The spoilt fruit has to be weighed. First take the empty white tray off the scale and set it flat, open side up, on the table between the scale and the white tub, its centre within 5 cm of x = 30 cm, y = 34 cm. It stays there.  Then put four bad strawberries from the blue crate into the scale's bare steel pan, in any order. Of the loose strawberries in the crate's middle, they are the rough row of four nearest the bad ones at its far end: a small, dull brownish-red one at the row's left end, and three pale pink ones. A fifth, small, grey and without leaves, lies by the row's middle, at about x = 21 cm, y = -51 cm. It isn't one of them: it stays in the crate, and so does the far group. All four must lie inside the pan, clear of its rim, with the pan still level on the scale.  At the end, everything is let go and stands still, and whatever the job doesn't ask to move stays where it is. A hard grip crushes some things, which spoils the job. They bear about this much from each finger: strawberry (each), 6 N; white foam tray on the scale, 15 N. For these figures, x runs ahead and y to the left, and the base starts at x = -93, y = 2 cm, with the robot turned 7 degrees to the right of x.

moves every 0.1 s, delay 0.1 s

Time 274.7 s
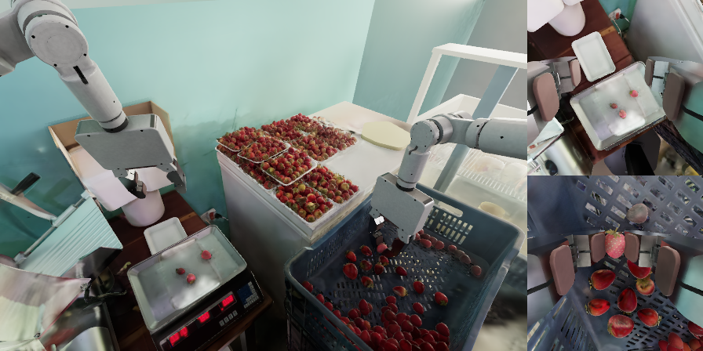C539 R605683381506600498544496410026e635541317 L429618385495593537599500514100e362538313 E500539

hold
hold
hold
hold
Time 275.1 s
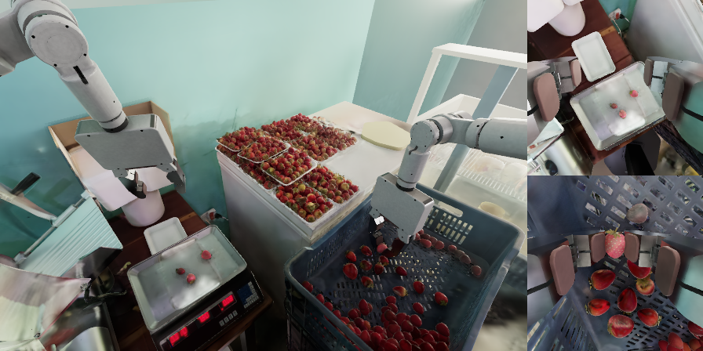C539 R605683381506600498544496410026e635541317 L429618385495593537599500514102e362538313 E500539

hold
hold
hold
hold
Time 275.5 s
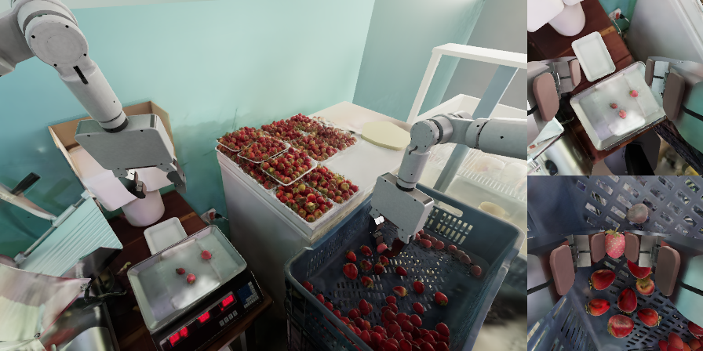C539 R605683381506600498544496410026e635541317 L429618385495593537599500514100e362538313 E500539

hold
hold
hold
hold
